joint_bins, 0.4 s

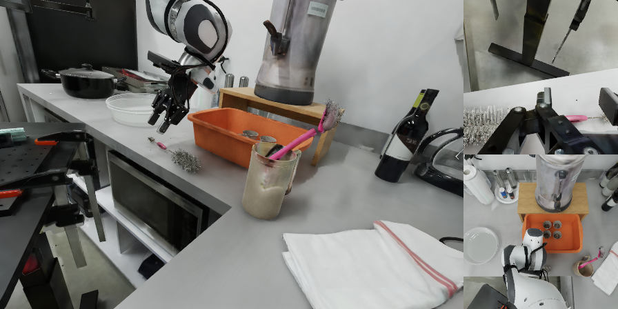R joints -39 38 49 -126 -28 116 11, 385 90 90, -52 -5 -85, -33 93 14, 55. Camera 318 -512 299, 43 80 -42, 90 -41 14

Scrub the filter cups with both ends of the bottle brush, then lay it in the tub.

107 133 128 123 158 144 136 158
